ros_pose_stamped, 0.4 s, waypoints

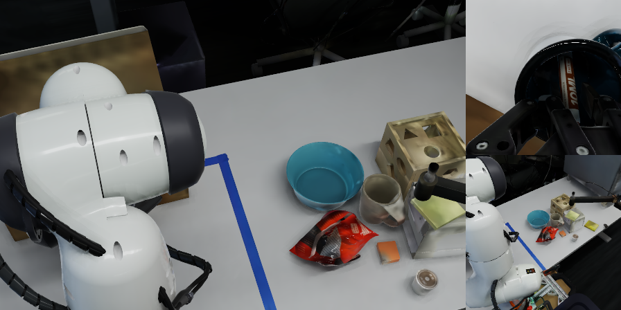R 406 21 73, -2 0 -100, -54 84 1, 29. Camera -249 -48 1129, 59 -18 -79, -29 -96 0
pose: {position: {x: 0.4056, y: 0.0206, z: 0.0728}, orientation: {x: 0.284, y: -0.959, z: -0.004, w: 0.008}}
gripper: {position: 0.0290}

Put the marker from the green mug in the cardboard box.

pose: {position: {x: 0.4093, y: 0.0213, z: 0.0713}, orientation: {x: 0.284, y: -0.959, z: -0.002, w: 0.001}}
gripper: {position: 0.0000}
